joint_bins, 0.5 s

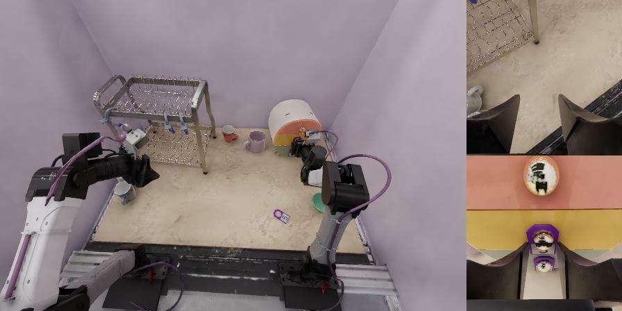R joints -8 118 55 60 -14 1, 549 -334 127, 99 11 -4, 11 -99 -1, 39. L joints 4 57 76 -62 31 25, 238 244 307, 66 -47 -58, -58 -81 1, 55. Camera -91 -47 801, 63 4 -78, 4 -100 -1

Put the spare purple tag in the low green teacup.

127 127 126 129 127 128 157 128 128 128 128 128 128 158
